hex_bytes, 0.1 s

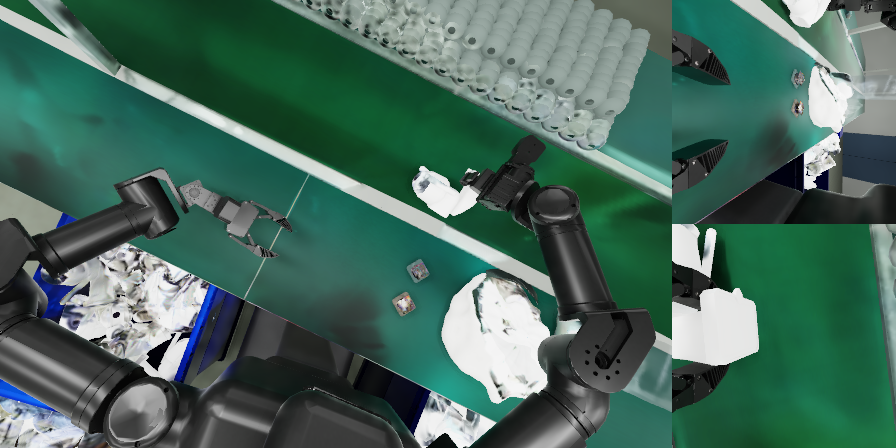R 461 807 205, 20 95 23, 81 -2 -59, 50. L -61 787 49, 80 41 -44, -48 1 -87, 62. Camera 880, 9 99 12, 100 -9 0

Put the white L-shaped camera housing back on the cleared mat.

6AB74D7B38527F16F1CAC8008008008008008005C3
